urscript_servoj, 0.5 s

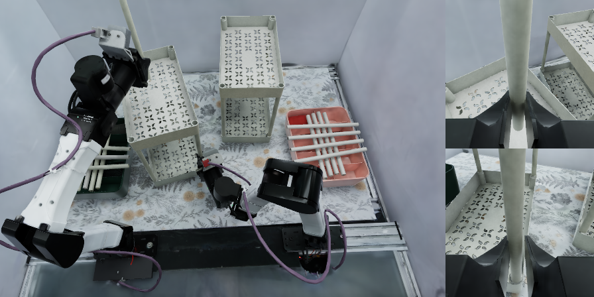R joints 70 110 35 81 47 -4, 262 50 128, 92 39 6, 39 -92 -1, 15. L joints -19 72 82 -11 0 0, 393 173 426, 95 -31 -3, -31 -95 -1, 13. Camera -173 -25 929, 49 0 -87, -4 -100 -2
servoj([1.2278, 1.9232, 0.6083, 1.4085, 0.8254, -0.0639]) # right
rq_move(212) # right
servoj([-0.3295, 1.2612, 1.4236, -0.1946, -0.0038, -0.0034]) # left
rq_move(216) # left

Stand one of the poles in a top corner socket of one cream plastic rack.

rq_move(255) # right
servoj([-0.3518, 1.7470, 1.8884, -0.0834, -0.0434, -0.0087]) # left
rq_move(255) # left
